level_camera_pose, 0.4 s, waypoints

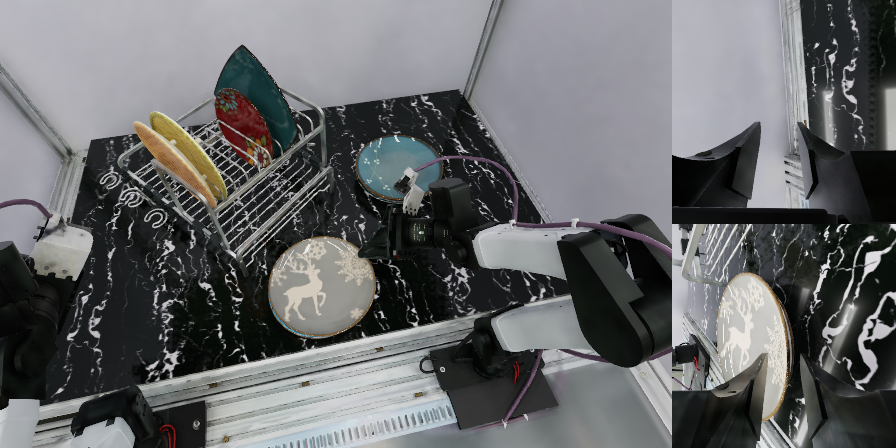R 67 651 383, -81 49 32, 59 72 37, 29. L -463 517 216, -57 54 62, 73 67 8, 35. Camera 716, 0 82 57, 100 0 0
R517663346419549532559572537029 L384629304443554562573567508035

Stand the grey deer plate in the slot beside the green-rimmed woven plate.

R516664344420549533559573535028 L384629304443554562573567508036
